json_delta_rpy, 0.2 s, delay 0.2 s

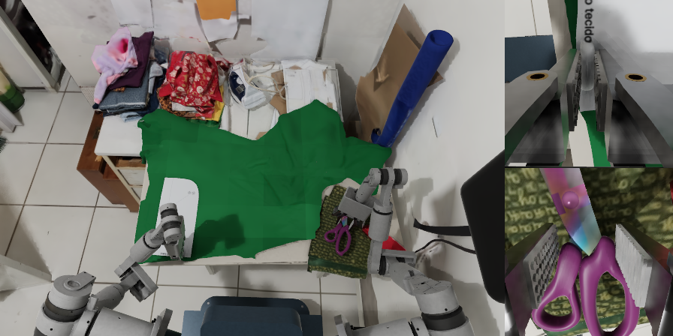R 380 -309 54, -7 4 -100, -43 -90 0, 39. L 263 261 35, -11 8 -99, 99 -5 -11, 8. Camera -44 -7 1256, 47 2 -88, 3 -100 -1

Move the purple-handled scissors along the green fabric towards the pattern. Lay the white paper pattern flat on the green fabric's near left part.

{"right": {"grip": 0.00}, "left": {"position": {"x": -1.1, "y": 0.5, "z": -0.3}, "grip": 0.00}}
